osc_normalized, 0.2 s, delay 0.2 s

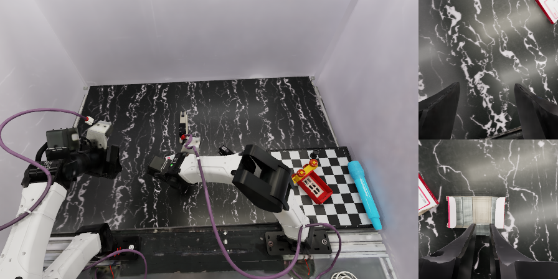R 246 38 38, 65 -16 -74, -23 -97 1, 13. L 226 284 167, 62 -22 -75, -32 -95 1, 62. Camera -129 -37 835, 55 0 -84, -3 -100 -2

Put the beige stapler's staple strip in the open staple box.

[0.001, -0.003, -0.002, 0.000, 0.000, 0.000, 0.83, 0.000, 0.000, 0.000, 0.000, 0.000, 0.000, -0.34]
